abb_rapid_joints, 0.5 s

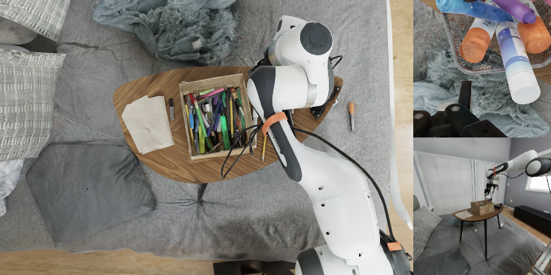R joints 10 36 -9 -68 12 117 -27, 787 82 168, 25 12 -96, -46 89 -1, 74. Camera 393 305 1194, 19 -3 -98, -14 -99 0
MoveAbsJ [10.4,35.9,-9.2,-68.3,12.0,116.6,-27.2], vmax, fine, tool0;
g_MoveTo 73.6;

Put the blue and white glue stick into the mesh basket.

MoveAbsJ [9.6,32.7,-9.6,-62.5,11.2,107.1,-26.3], vmax, fine, tool0;
g_MoveTo 88.4;
